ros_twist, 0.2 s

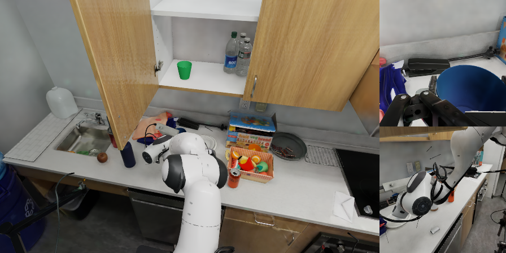R 801 247 188, 92 -26 -29, -27 -96 -2, 81. Camera -143 -23 1122, 72 16 -67, 22 -98 0

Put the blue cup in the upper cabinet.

twist: {linear: {x: -0.124, y: -0.067, z: 0.137}, angular: {x: 0.01, y: 0.00, z: 0.01}}
gripper: {position: 0.041}
